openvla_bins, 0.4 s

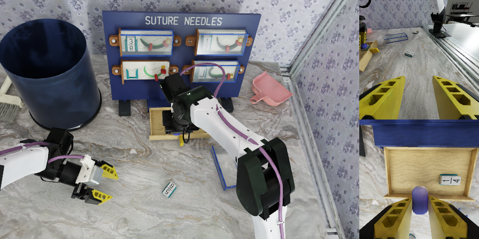R -10 27 895, -15 27 95, 98 -6 18, 25. L -186 184 769, 88 38 29, -18 83 -53, 48. Camera 841, 11 -51 -85

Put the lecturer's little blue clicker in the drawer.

129 128 128 128 128 127 19 128 128 128 128 128 128 129
